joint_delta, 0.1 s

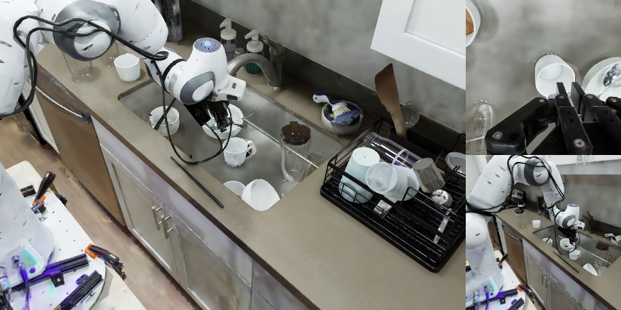R joints -8 39 9 -112 -3 160 13, 654 17 4, 17 8 -98, 17 98 11, 13. Camera 17 -743 887, 47 52 -72, 73 -68 -1

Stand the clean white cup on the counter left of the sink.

R492593492597492491473521
